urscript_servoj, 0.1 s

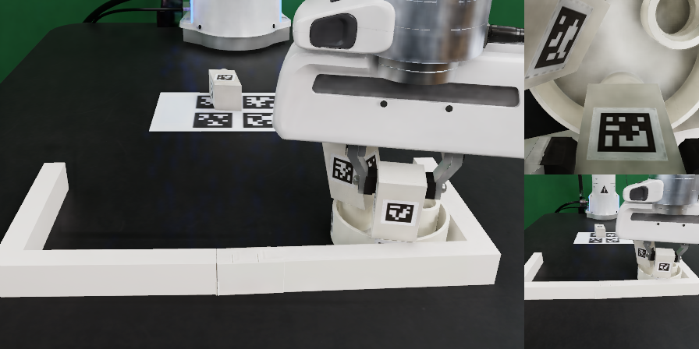R joints 20 40 -13 -105 14 144 58, 636 83 76, 0 0 -100, 26 97 0, 35. Camera 1060 -76 312, -88 10 -47, 11 99 2
servoj([0.3429, 0.7038, -0.2229, -1.8242, 0.2481, 2.5176, 1.0100])
rq_move(144)

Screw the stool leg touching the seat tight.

servoj([0.3748, 0.7028, -0.2636, -1.8370, 0.2952, 2.5192, 1.1898])
rq_move(178)
